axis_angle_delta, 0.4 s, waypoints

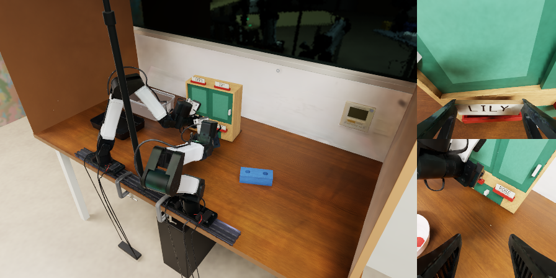R 267 -135 169, 76 51 -41, 62 -76 20, 56. L 459 65 117, 93 14 -33, 10 -98 -15, 71. Camera -598 -742 901, 67 47 -57, 57 -82 -1

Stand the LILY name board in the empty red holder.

right position: 1.0 -2.5 0.2; rotation: 0.30 0.36 -0.88 16.4; gripper: 5.6
left position: 0.1 0.2 0.1; rotation: 0.47 -0.34 0.81 1.2; gripper: 3.0
